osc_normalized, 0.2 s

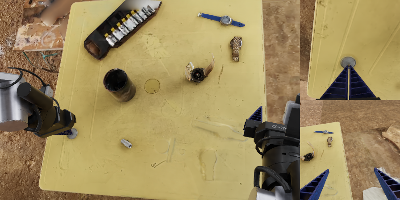R 440 -203 166, 80 16 -57, 18 -98 -2, 103. L 205 351 23, 0 0 -100, 65 -76 0, 5. Camera 209 -135 857, 20 32 -93, 40 -89 -22

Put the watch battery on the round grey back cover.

[0.000, 0.000, 0.000, 0.000, 0.000, 0.000, -1.00, 0.002, 0.007, -0.017, 0.000, 0.000, 0.000, 1.00]
